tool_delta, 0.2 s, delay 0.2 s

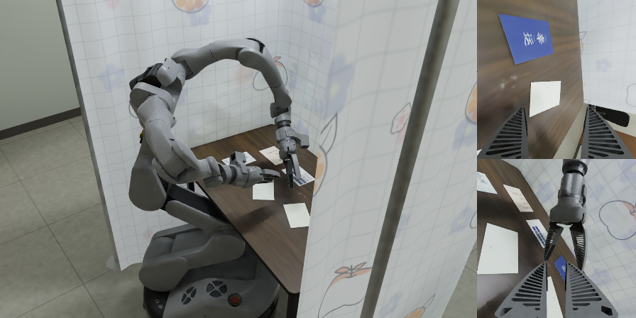R 142 1078 1445, 72 45 53, 64 -73 -24, 35. L 235 1124 1479, 14 58 -80, 14 -81 -56, 108. Camera 1227, 0 56 83, 100 0 0

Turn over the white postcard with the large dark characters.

R500500500500500500499 L500522482512503496505
